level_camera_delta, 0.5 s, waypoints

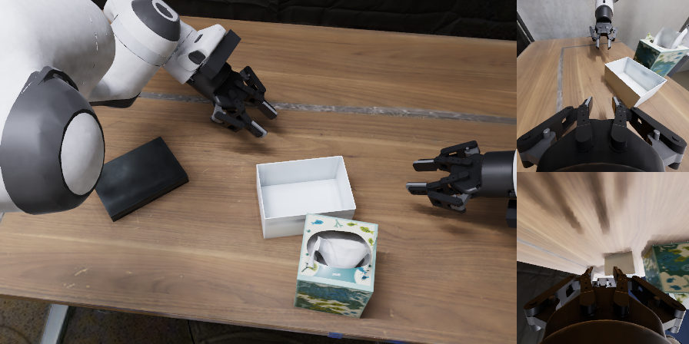R 282 704 442, -75 57 34, -41 0 -91, 40. L 9 705 567, 74 58 -34, -41 -1 -91, 40. Camera 796, 0 84 54, 100 0 0

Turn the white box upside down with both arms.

R475501526499462500500 L471477433500461508499
